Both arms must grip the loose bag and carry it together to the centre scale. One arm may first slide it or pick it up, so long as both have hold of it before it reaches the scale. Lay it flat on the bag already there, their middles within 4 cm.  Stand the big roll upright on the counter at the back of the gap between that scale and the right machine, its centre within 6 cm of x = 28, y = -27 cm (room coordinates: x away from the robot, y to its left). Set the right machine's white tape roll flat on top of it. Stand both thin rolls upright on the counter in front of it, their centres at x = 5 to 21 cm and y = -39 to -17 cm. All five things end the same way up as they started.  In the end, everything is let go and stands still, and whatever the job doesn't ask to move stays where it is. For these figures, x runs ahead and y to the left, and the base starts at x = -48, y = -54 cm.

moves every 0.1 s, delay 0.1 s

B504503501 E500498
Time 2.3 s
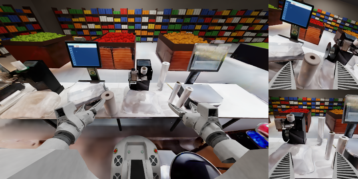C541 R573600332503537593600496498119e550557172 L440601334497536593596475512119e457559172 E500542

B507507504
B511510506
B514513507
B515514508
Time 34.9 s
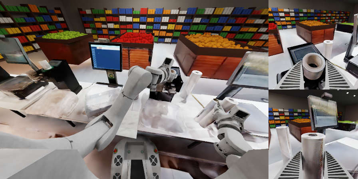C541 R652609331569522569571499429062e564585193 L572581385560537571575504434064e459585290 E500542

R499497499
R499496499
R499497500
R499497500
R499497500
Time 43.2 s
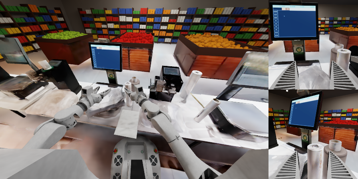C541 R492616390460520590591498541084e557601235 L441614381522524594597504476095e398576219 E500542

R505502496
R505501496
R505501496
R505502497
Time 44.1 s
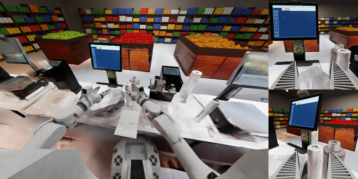C541 R494614388460520590591498541084e558601234 L441614381522524594597504476095e398576219 E500542

R502503500
R501502499
hold
hold
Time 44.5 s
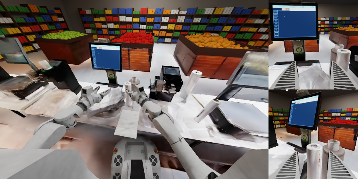C541 R494615388461521590591498541084e558601233 L441614381522524595597504476095e398576219 E500542

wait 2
R507501495500502500500
R515502490500503500500
R522503484500505500500
R527503480500507500500
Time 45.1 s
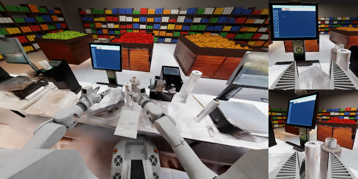C541 R498616386464521591593498538084e559600229 L441614381522524595597504476095e398576219 E500542

R529505477500507500505
R529505477500507500505
R529505478500507500505
R529504478501507500500
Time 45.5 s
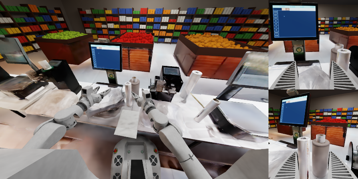C541 R510618378473521594596499528088e561598218 L441614381522524595597504476095e398576219 E500542

R529504477501507500500
R528505477500506500500
R528504478500506500500
R528504478500507500500
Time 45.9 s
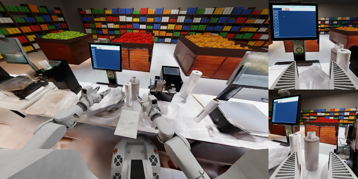C541 R522620369482521596598499518090e563593207 L441614381522524595597504476095e398576219 E500542

R529504479500507500505
R530504479500506500505
R530504481500506500500
R530504482499506500500e498487480
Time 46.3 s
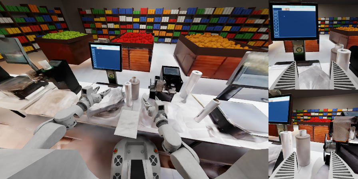C541 R535621361492521597600498509094e564588198 L441614381522524595597504476095e398576219 E500542

R531504483499506501500e498487482
R531504484500505501500
R531504485500505501500
R531505486499505500500
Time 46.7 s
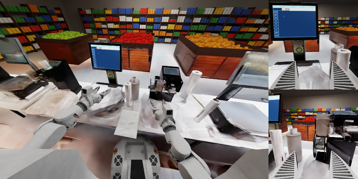C541 R548623355500522598600498501094e565584191 L441614381522524595597504476095e398576219 E500542

R532505486499505500500
R532504487499505501500
R532504486499505501500
R531503486499505500500
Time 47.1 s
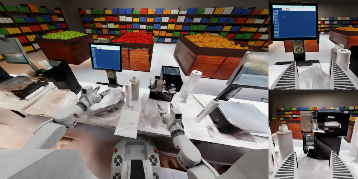C541 R562626350507524597600498493094e566580187 L441614381522524595597504476095e398576219 E500542

R531504487499505500500
R532504487499505501500
R532504487500505501500
R532504488500506500500
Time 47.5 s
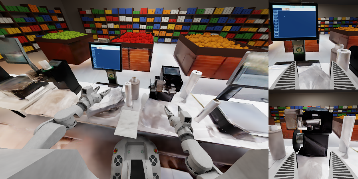C541 R576627345514525596599498486094e567577184 L441614381522524595597504476095e398576219 E500542

R533504490499508500500e489497497
R534502492500509500500e486500499
R534502494500511500500
R535501495501513500500
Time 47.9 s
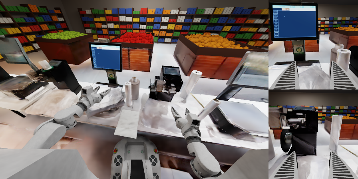C541 R589628341525525594597498475094e563576183 L441614381522524595597504476095e398576219 E500542

R536499498501514500500
R537497501501515500500
R537496502502515500500
R536496502502515500500
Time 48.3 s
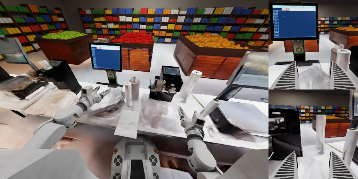C541 R604629339543525587590498456094e557579186 L441614381522524595597504476095e398576219 E500542

R536497502502515499500
R536496502502515499500
R536496502501515500500
R535496503501515500500
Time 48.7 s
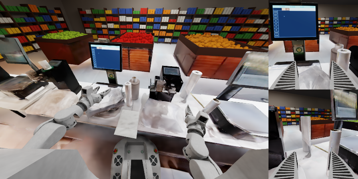C541 R619628339561523576578498438094e551584194 L441614381522524595597505476095e398576219 E500542

R535496503502515499500
R533497503502514499500
R519498503502508500500
R516498504501504500500e508508511
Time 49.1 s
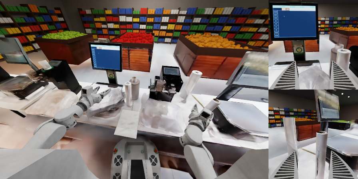C541 R632627339575521563565498424094e547590205 L441614381522524595597505476095e398576219 E500542

R520499502501504500500e511508509
R519498504501503500500
R513499503
R511499503
